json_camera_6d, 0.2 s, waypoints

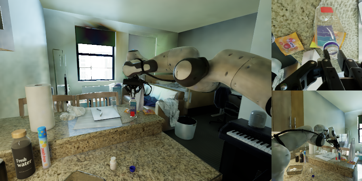R -21 37 1030, -1 85 52, -100 -4 5, 22. Camera 539, 3 -98 -19
{"arm": {"position": [-0.021, 0.037, 1.030], "rotation": [-0.061, 0.520, -0.852, -0.998, -0.042, 0.046], "gripper": 0.022}}

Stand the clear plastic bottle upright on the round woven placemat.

{"arm": {"position": [-0.024, 0.044, 1.035], "rotation": [-0.058, 0.533, -0.844, -0.998, -0.045, 0.040], "gripper": 0.000}}
